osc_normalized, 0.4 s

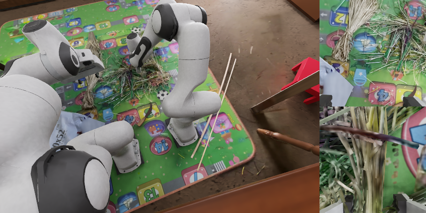R 563 -102 29, 0 0 -100, 96 -28 0, 47. L 334 199 334, 3 -2 -100, 2 -100 2, 78. Camera -139 6 860, 34 -14 -93, -39 -92 0

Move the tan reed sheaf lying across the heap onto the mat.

[0.000, 0.000, 0.001, 0.003, 0.010, -0.001, 0.90, 0.000, 0.000, 0.000, 0.000, 0.000, 0.000, -1.00]
